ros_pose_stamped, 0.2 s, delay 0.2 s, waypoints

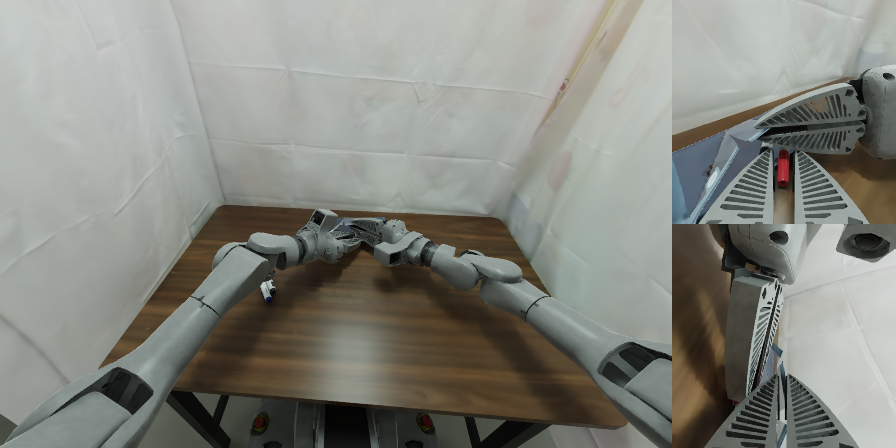R 527 -38 58, 71 69 -17, 25 -1 97, 8. L 499 -37 25, 65 -61 -45, -68 -73 0, 24. Base. Camera -112 24 567, 78 -1 -62, -1 -100 0
right_pose: {position: {x: 0.5273, y: -0.0376, z: 0.0579}, orientation: {x: 0.361, y: 0.676, z: 0.613, w: 0.195}}
right_gripper: {position: 0.0080}
left_pose: {position: {x: 0.4988, y: -0.0367, z: 0.0254}, orientation: {x: 0.792, y: -0.311, z: 0.488, w: 0.195}}
left_gripper: {position: 0.0243}
base: {forward: 0.0000, left: 0.0000, turn_left: 0.000}

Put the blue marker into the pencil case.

right_pose: {position: {x: 0.5272, y: -0.0376, z: 0.0580}, orientation: {x: 0.362, y: 0.675, z: 0.613, w: 0.195}}
right_gripper: {position: 0.0023}
left_pose: {position: {x: 0.4731, y: -0.0048, z: 0.0450}, orientation: {x: 0.793, y: -0.309, z: 0.487, w: 0.196}}
left_gripper: {position: 0.0323}
base: {forward: -0.0002, left: -0.0002, turn_left: 0.000}
